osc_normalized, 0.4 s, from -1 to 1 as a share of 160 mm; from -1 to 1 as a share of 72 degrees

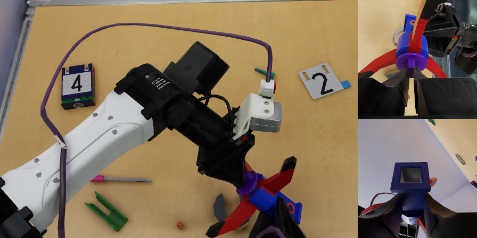R 173 -88 140, 94 -21 -27, -7 66 -75, 31. L 211 -28 195, -33 -73 -59, -90 6 44, 9. Camera 2 -2 854, 43 12 -90, 6 -99 -10

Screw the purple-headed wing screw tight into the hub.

[0.000, 0.001, 0.003, -0.001, 0.001, 0.001, 0.61, -0.009, -0.002, 0.004, -0.080, -0.168, -0.133, 1.00]
